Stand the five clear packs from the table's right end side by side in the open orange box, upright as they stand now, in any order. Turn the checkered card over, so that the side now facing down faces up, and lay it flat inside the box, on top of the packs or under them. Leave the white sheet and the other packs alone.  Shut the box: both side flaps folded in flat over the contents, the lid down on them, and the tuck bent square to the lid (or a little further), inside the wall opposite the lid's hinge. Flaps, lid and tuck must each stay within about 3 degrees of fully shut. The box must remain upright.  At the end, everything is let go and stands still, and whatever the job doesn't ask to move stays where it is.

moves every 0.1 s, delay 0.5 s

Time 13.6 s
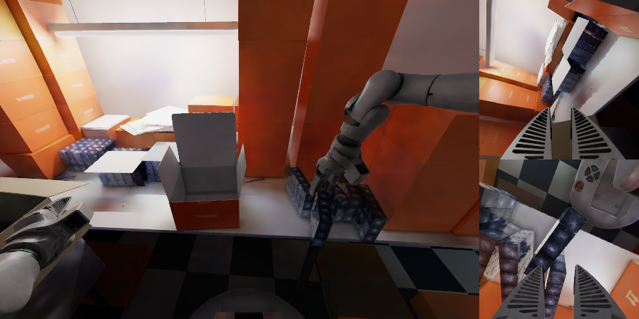C533 R575628389492598519406499465056e613530307 L379604351459534584545588486036e391554202 E500533

B517514490
B517514490
B517514490
B517514490
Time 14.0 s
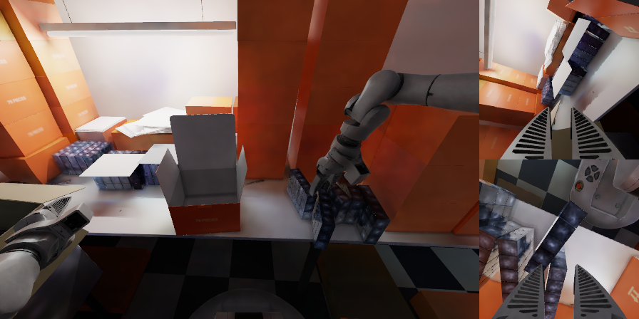C534 R576630388492598519407499464056e614531306 L380605348458534584545588487036e394556200 E500533

B517514491
B517514491
B517514490
B517514490
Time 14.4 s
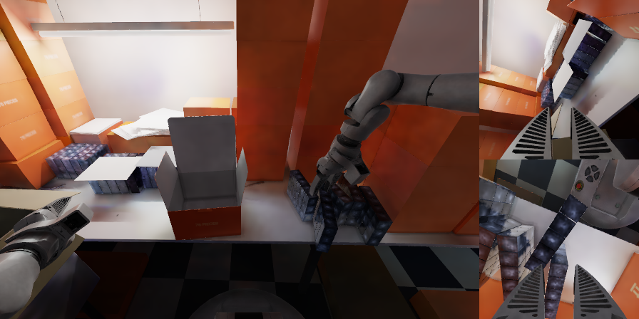C533 R574627388492598519406499467056e610529305 L377603352460534585545588486036e387553203 E500533

B517514490
B517514490
B517514490
B517514490
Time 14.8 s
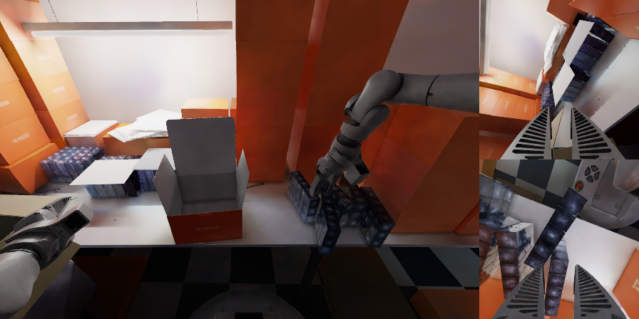C533 R576627391492598519407499464056e615529309 L381603349457534584545588487036e396553201 E500533

B517514490
B516514490
B516514490
B516514490
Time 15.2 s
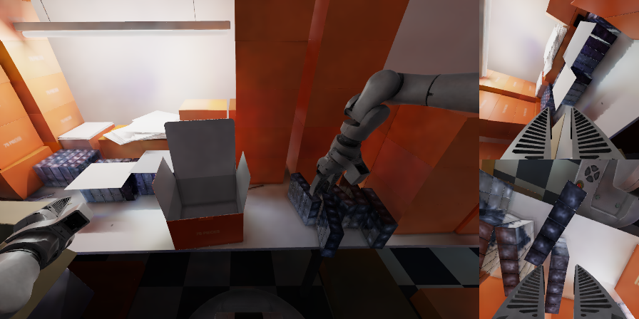C533 R577626389492598519406499465056e615527307 L381601351458534584545588486036e394552202 E500533

B517514490
B517514491
B517514491
B517514490
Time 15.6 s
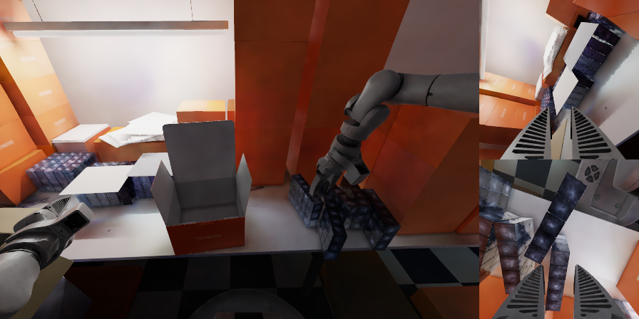C533 R573630387492598519406499466056e611531304 L377605349459534584545588486036e389556201 E500533

B517514490
B517514490
B517514490
B517514490
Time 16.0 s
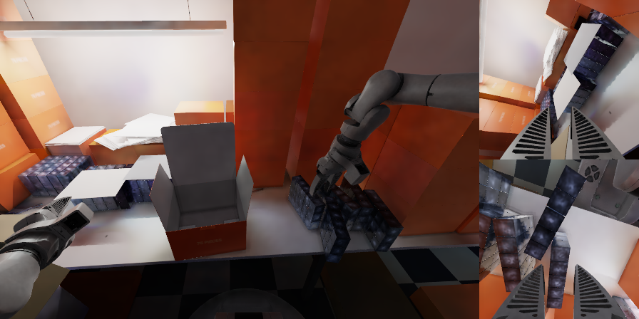C533 R573629389492598519406499465056e611530307 L378604351458534584545588486036e390555202 E500533

B516514490
B516514491
B516514490
B516514490
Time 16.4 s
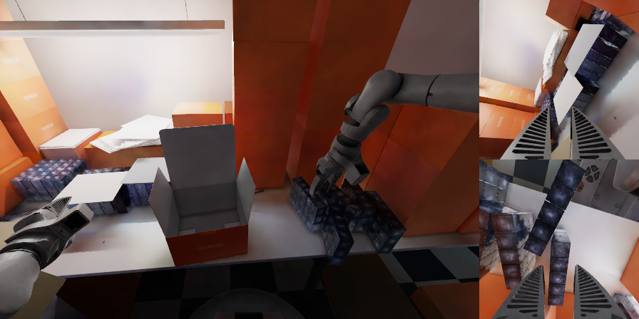C534 R578628385492598519406499466056e615529302 L382603349459534585545588486036e393554200 E500533

B517514490
B517514490
B517514491
B517514490
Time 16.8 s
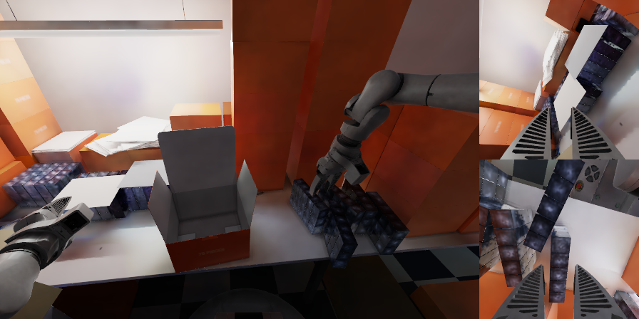C533 R574627388492598519406499465056e612529305 L379603349458534584545588486036e391553200 E500533

B517514490
B516514490
B516514490
B516514491
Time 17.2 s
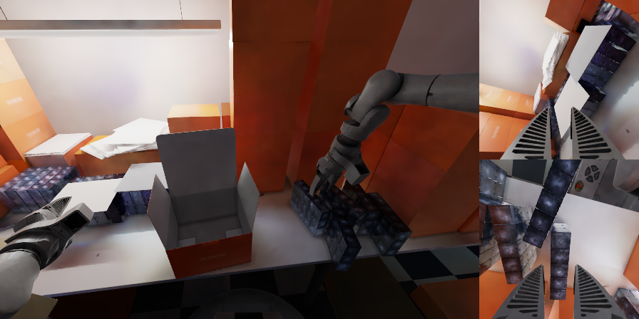C534 R574629388492598519406499465056e612530306 L378604350459534584545588486036e390555202 E500533

B512511493
B509508496
B505505498
hold
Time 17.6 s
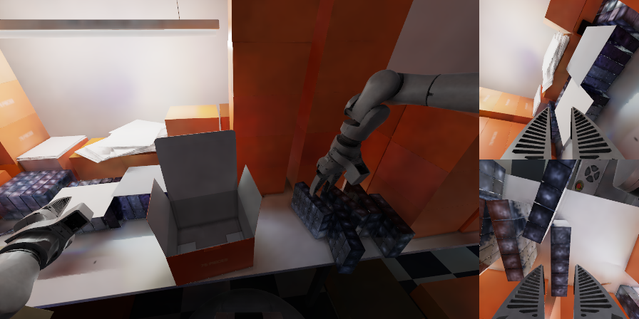C533 R575626388492598519406499465056e612528305 L379602350459534584545588486036e391552201 E500533

hold
hold
E500558
E500558
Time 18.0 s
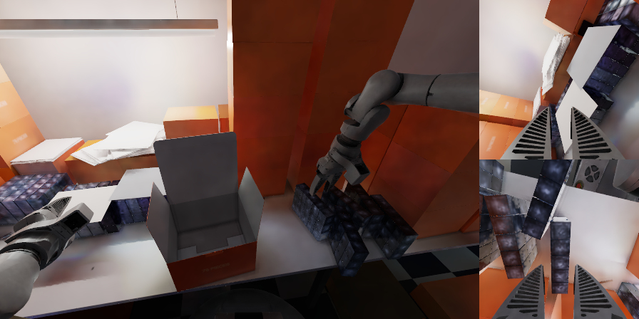C534 R575630390492598519407499463056e615531308 L380605348457534583545588487036e395556199 E500533

E500524
hold
hold
R498511501
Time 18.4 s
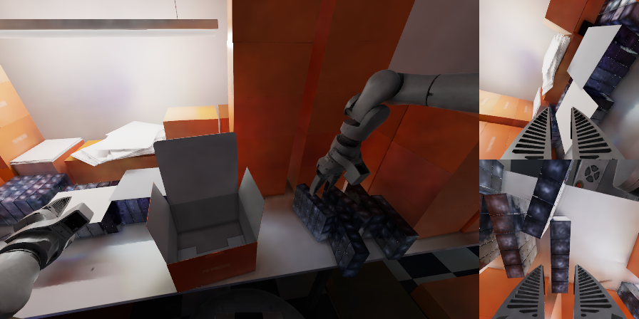C534 R575630390492598519407499463056e615531308 L380605348457534583545588487036e395556199 E500534

R497523503
R499531503500501499500
R499532502
R500527502
R500522501
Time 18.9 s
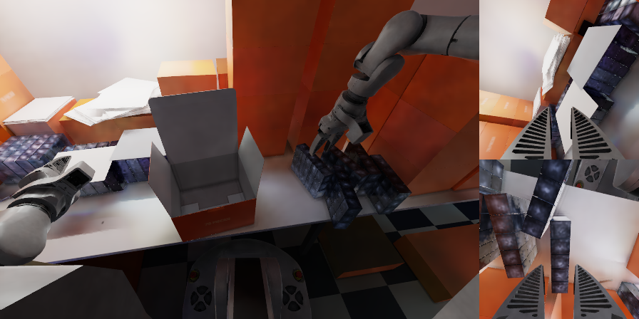C545 R576625386492598519406499465056e614527304 L381600347458534584545588486036e393551198 E500544

R501513500500500499491
R501506499500500499491
R501502499500500499483
R500502498500500500483
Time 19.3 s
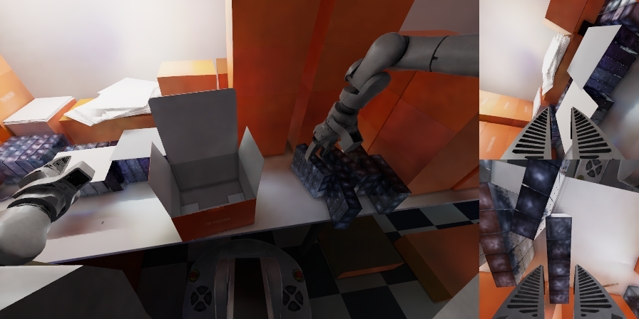C545 R575635388492598520406499466056e612531305 L381600347458534584545588486036e393551198 E500544

R501502498499500500483
R501502498499500500491e500496501
R501502498500500499491
R498487497500500499491
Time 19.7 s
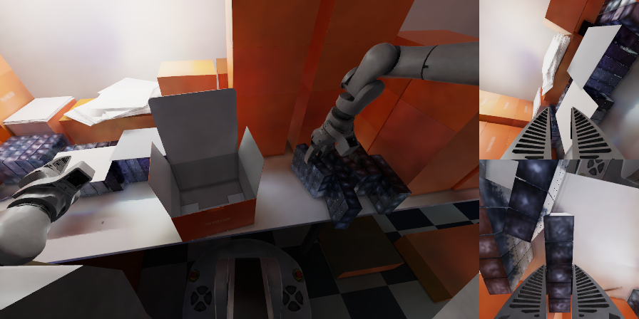C545 R575639389493598520406500466047e611533305 L381600347458534584545588486036e393551198 E500544

R495474495
R494465498
R493462501
R496475502
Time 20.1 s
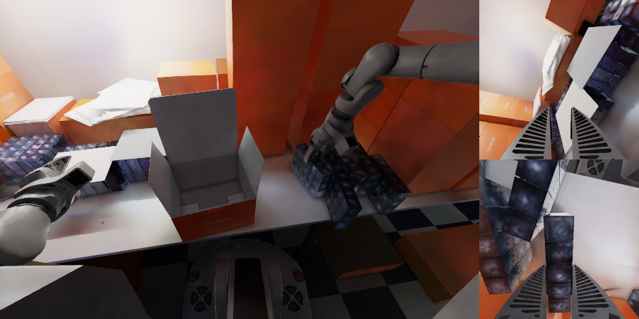C545 R574639389493598520406500466046e611532306 L381600347458534584545588486036e393551198 E500544

R498488503
R499495502
R499496501
R499496501
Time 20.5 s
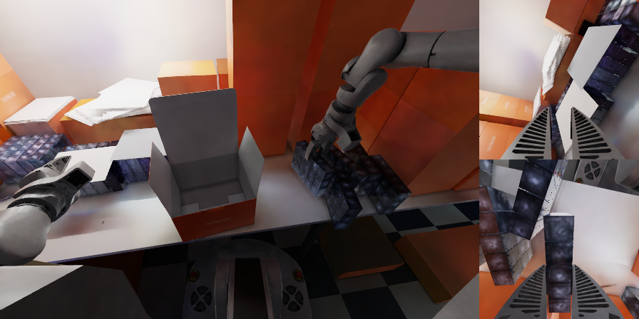C545 R573631386494598519406500467046e612528305 L381600347458534584545588486036e393551198 E500544

R499497502
R499498501
hold
hold
R486480495
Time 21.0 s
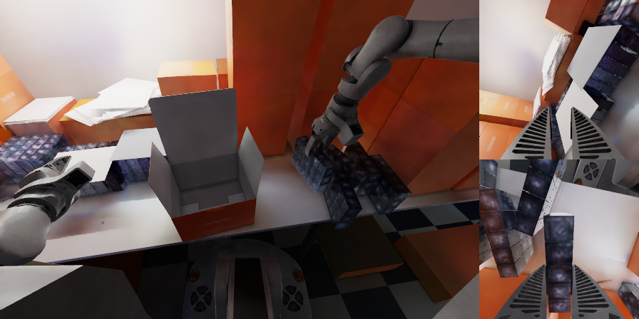C545 R572627387494598519406501466046e612526306 L381600347458534584545588486036e393551198 E500544

R473461490500501501490
R468452490
R470453490501501499490
R469453491
R469452492502502500490
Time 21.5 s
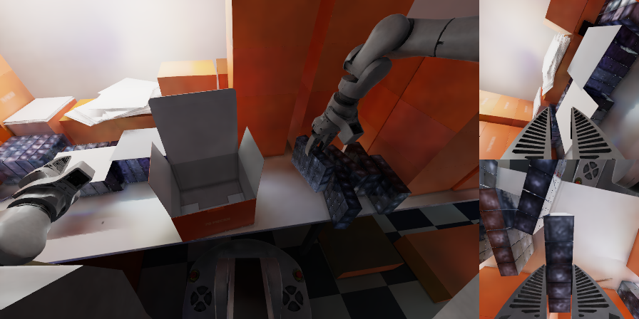C545 R571625386493598519406500467046e612524306 L381600347458534584545588486036e393551198 E500544

R469452492
R469452492501502499490
R469452492
R469452492502501499490
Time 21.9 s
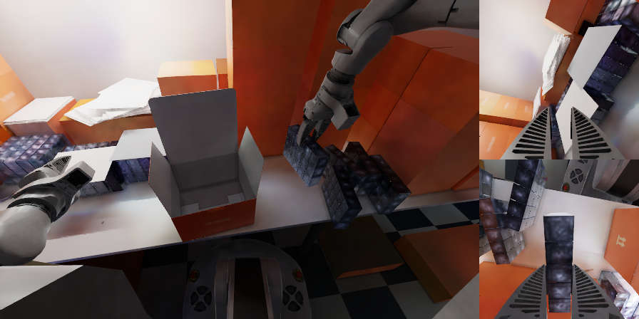C545 R558607381492598519405499468046e611515306 L381600347458534584545588486036e393551198 E500544

R469453492502502500490
R468453491
R468459491501502499490e474458496
R466465491e471458495
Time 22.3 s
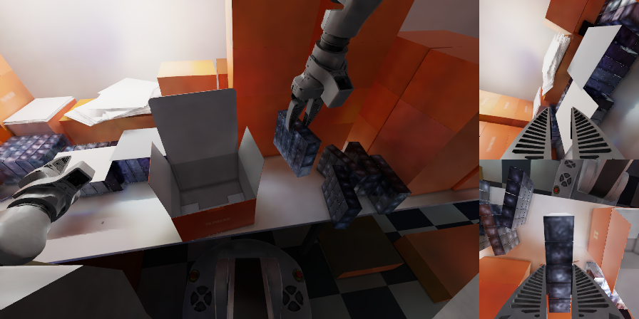C545 R544587376492598519404498471046e607503307 L381600347458534584545588486036e393551198 E500544

R465473493
R468485494
R469495494
R467498493e473479497
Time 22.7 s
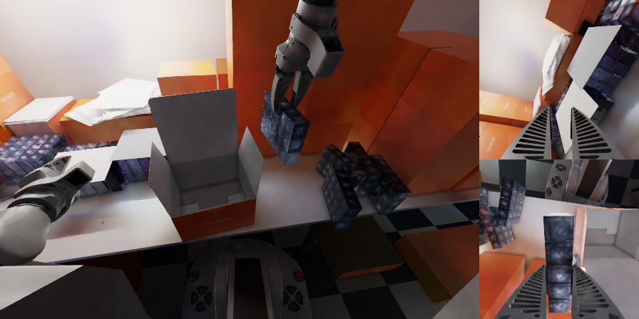C545 R531569370492598519404497472046e600490308 L381600347458534584545588486036e393551198 E500544

R467500492e471478495
R467498494
R467500494
R466501493
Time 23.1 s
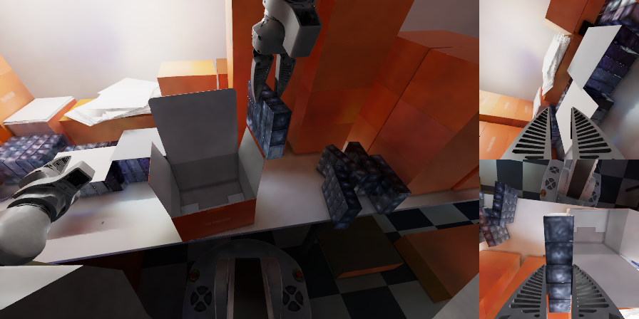C545 R517560366493598520404498473046e590479307 L381600347458534584545588486036e393551198 E500544

R466501492e470491498
R466502492e469491497
R467500494
R467501494
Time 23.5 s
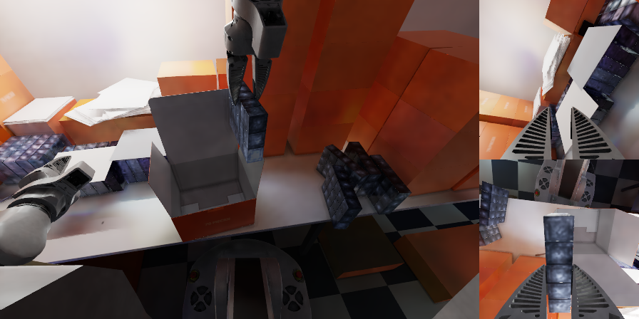C545 R503560363493598520404498473046e579472306 L381600347458534584545588486036e393551198 E500544

R466502492
R466505492
R467510492e469502497
R469515492e470503497
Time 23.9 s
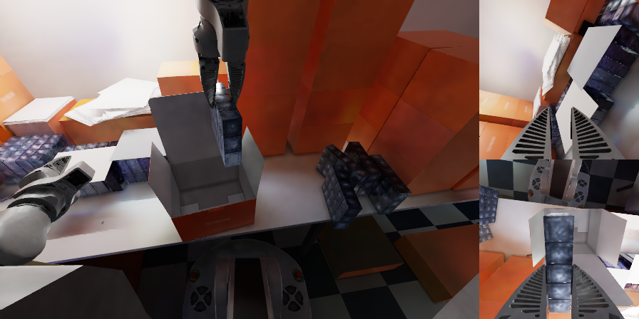C545 R489559359493598520404498473046e568470306 L381600347458534584545588486036e393551198 E500544

R475522495
R479527496
R487534498
R493537502
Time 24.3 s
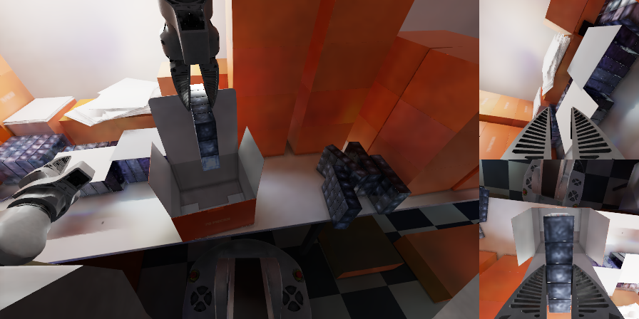C545 R475560355492598520404498473046e557471306 L381600347458534584545588486036e393551198 E500544

R499539502
R501539502
R503539502e503522514
R503539502e505526517
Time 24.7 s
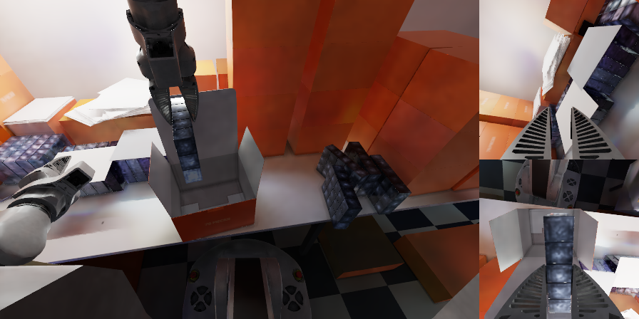C545 R465568352492598520404498473046e548473306 L381600347458534584545588486036e393551198 E500544

R501540500
R500539500
R502540501
R502540501e502530513
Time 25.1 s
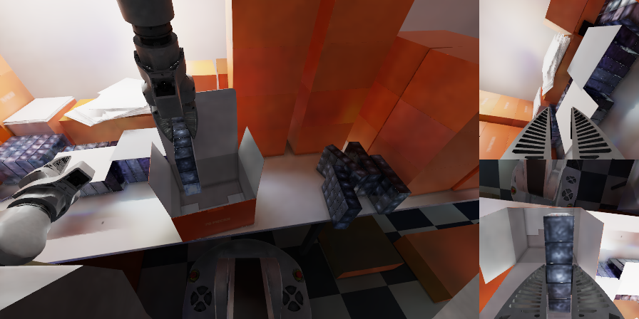C545 R463582352493598521404498473046e545478308 L381600347458534584545588486036e393551198 E500544

R500540500e501535514
R497541497
R494539498
R493539499
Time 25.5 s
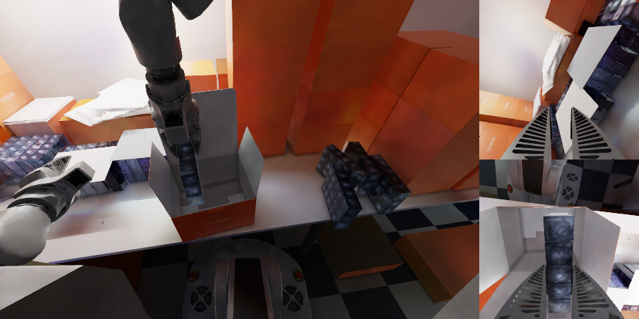C545 R463596352492598520404498473046e546487313 L381600347458534584545588486036e393551198 E500544

R491538499e493540507
R491536498e495543506
R493526496
R495521498
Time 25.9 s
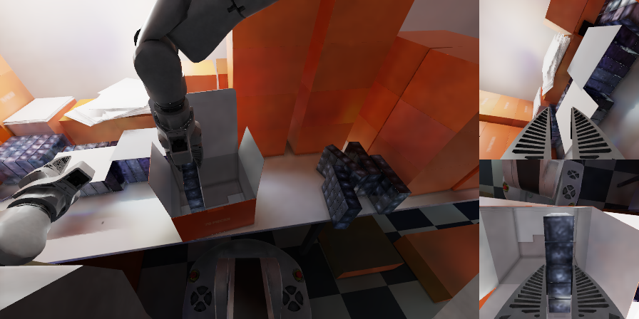C545 R462611351493598520404498473046e545497317 L381600347458534584545588486036e393551198 E500544

R495519500
R496520500e499527501
R497517501e501527501
R499513499
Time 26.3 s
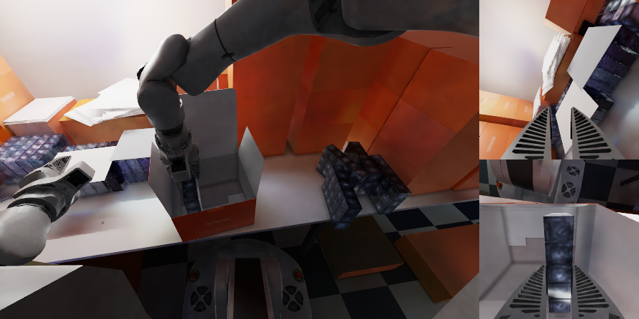C545 R459624351493598521404499473046e542510319 L381600347458534584545588486036e393551198 E500544

R500510501
R500508502
R500509502e502514500
R501509502e502516500
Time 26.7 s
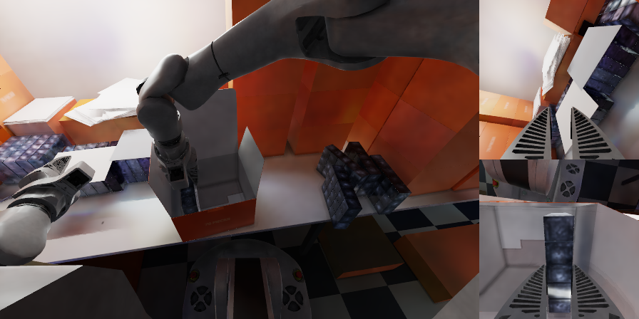C545 R457630350493598521404499473046e540517319 L381600347458534584545588486036e393551198 E500544

R500509501
R500508502
R500506502
R500505501
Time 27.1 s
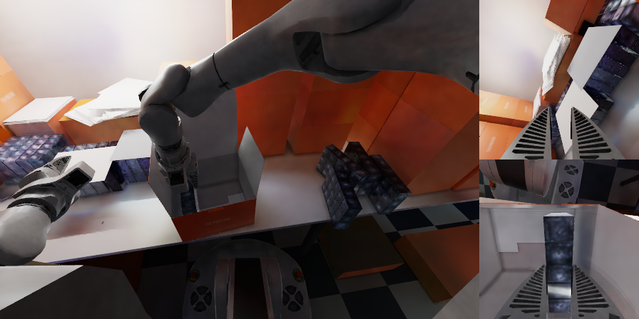C545 R456634350493598520404499473046e540521319 L381600347458534584545588486036e393551198 E500544

R501503502
R501503503
R501503503
R501503503
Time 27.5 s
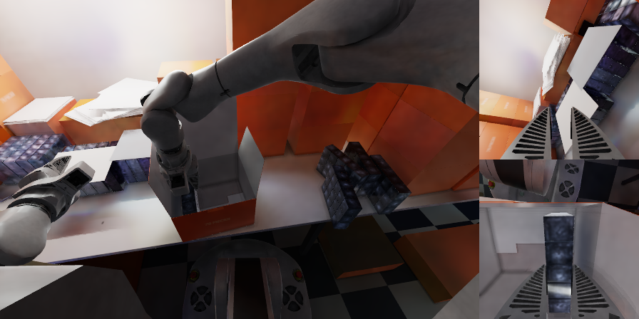C545 R456636350493598520404498474046e541525319 L381600347458534584545588486036e393551198 E500544

R501502502
hold
hold
hold
R500500500500501500514
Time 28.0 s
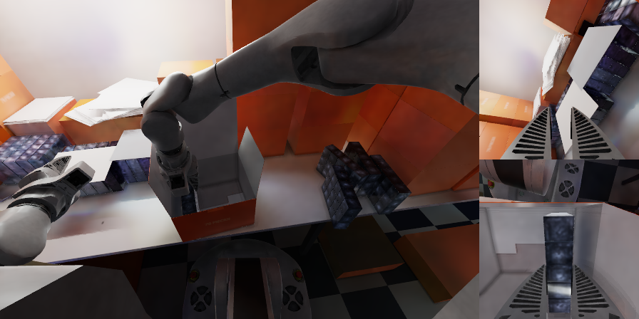C545 R456637350493598520404498473046e540526319 L381600347458534584545588486036e393551198 E500544

R500500500500501500505
hold
hold
hold
hold
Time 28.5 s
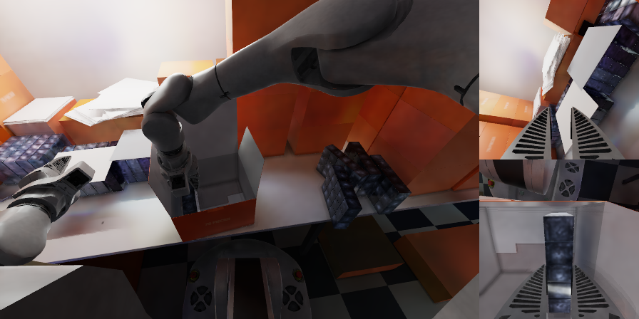C545 R456637350493598521404499474047e540526319 L381600347458534584545588486036e393551198 E500544

hold
R500480499
R501461499
R508447504
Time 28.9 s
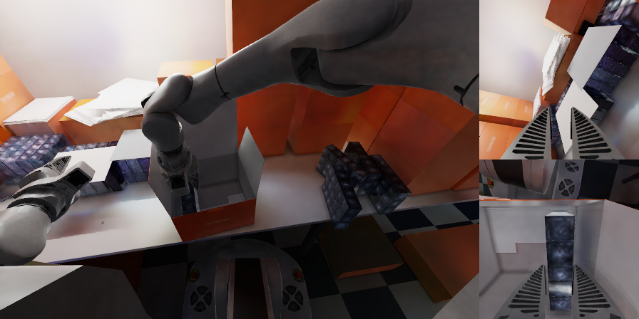C545 R456637350493598521403499474050e541525319 L381600347458534584545588486036e393551198 E500544

R517444507
R521443509
R523443509
R527445509
R531446510500500500500
R534458511e528461493
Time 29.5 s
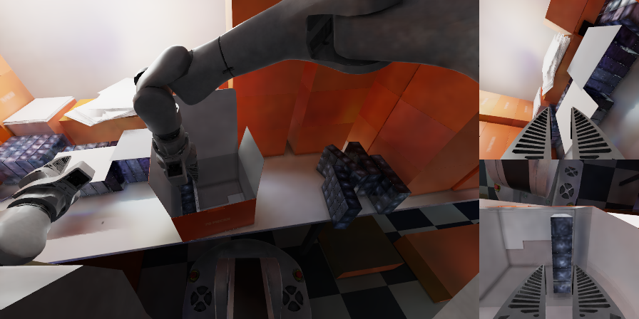C545 R459623350493598520403499475050e544517320 L381600347458534584545588486036e393551198 E500544

R535468512e528463491
R534477512
R533484510
R534492510
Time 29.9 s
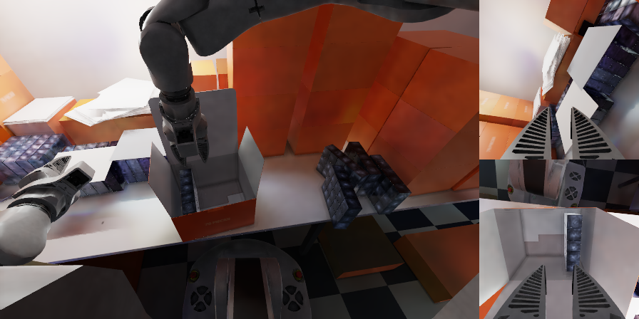C545 R469602352494598520403499475050e555503321 L381600347458534584545588486036e393551198 E500544

R535495511e525486492
R535497510e525486491
R534495511
R534497511
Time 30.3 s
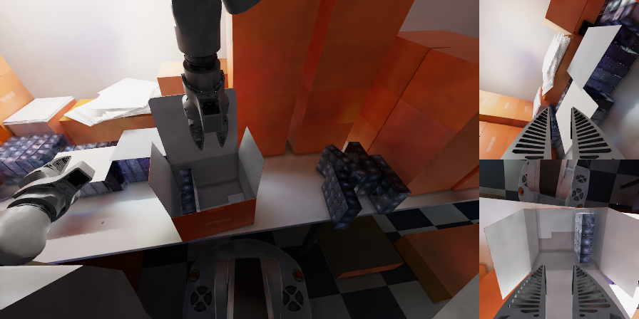C545 R482591356494598520403499475050e566492318 L381600347458534584545588486036e393551198 E500544

R535498510
R535498510500499500505
R535498509500499500505
R535499507
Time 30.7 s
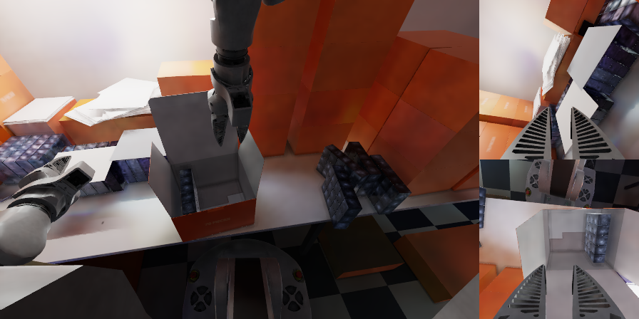C545 R496590360494598520403499475050e577489316 L381600347458534584545588486036e393551198 E500544

R535501506500501500500
R535503504500502500500
R535505502501502500500
R534507499501502500500
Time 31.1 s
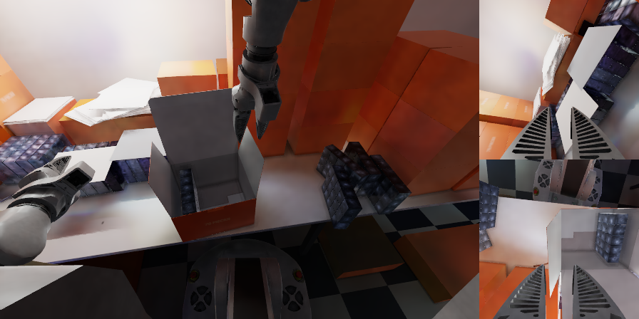C545 R510590364494598520403499474052e587489313 L381600347458534584545588486036e393551198 E500544

R533509497500503501500
R532510495500504501500
R531511494501504501500
R530512494501504501500e526516484
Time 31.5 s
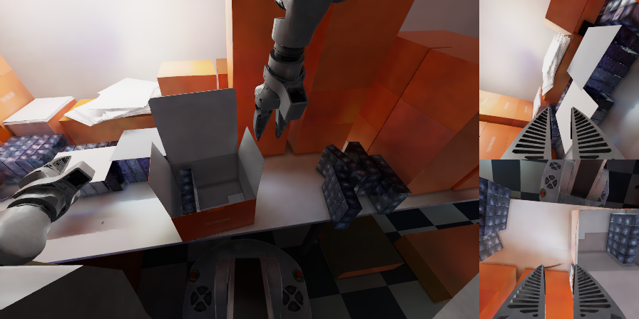C545 R524592366495598520403500476054e597490310 L381600347458534584545588486036e393551198 E500544

R531512494500504501500e525518483
R531514493500505500500
R532515491500504500500
R531514492500504500500
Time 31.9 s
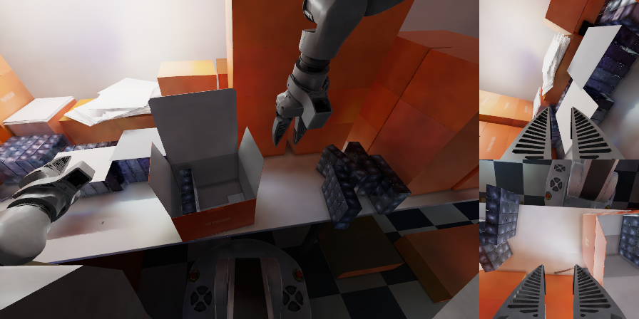C545 R538596364496598520402500480054e607494304 L381600347458534584545588486036e393551198 E500544

R531512493500504500500
R531512493501504500500
R531512492501504501500
R530512492500504501500
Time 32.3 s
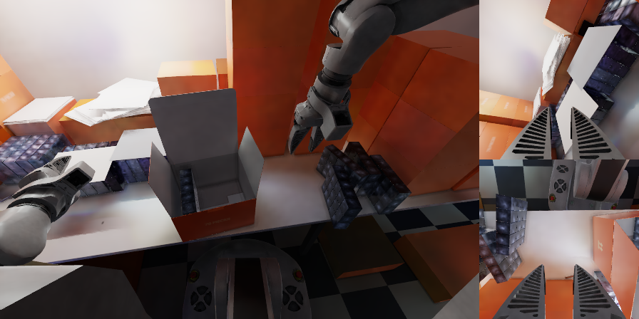C545 R550602361497598520401499486054e617499297 L381600347458534584545588486036e393551198 E500544

R530513493500504500500
R530513493501504500500e514520476
R530513492501504501500e513520474
R531515490500504501500
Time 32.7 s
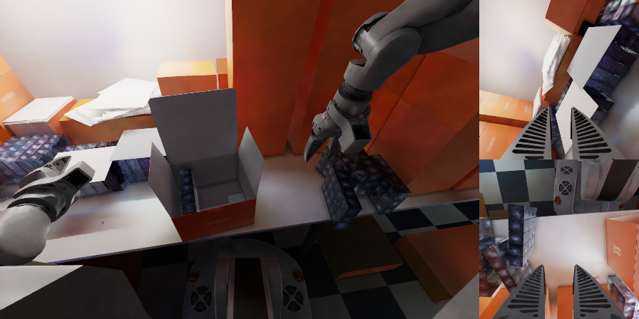C545 R563608358498598520400500492054e624505289 L381600347458534584545588486036e393551198 E500544

R530513492500504501500
R518506496
R514507498500502500500
R517511498500502500500
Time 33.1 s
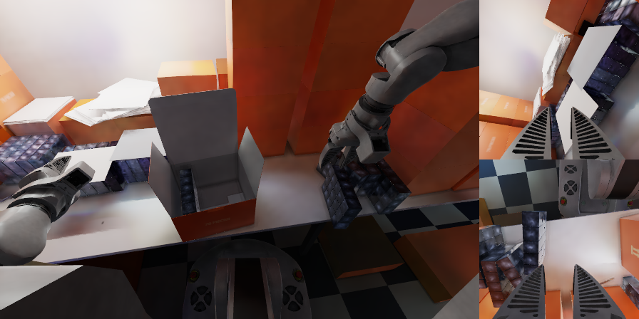C545 R576614355499598521400500498054e630512280 L381600347458534584545588486036e393551198 E500544

R517512497
R510508497
R506509499500501500500e500494498
R505511500e500491500
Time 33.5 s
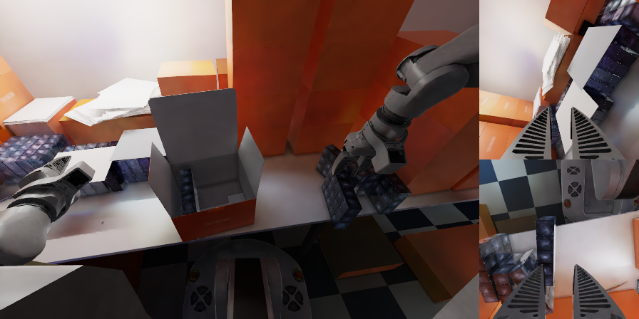C545 R586619353500598521400499503054e633518273 L381600347458534584545588486036e393551198 E500544

R505502510
R504503507
R504505503
R503506501
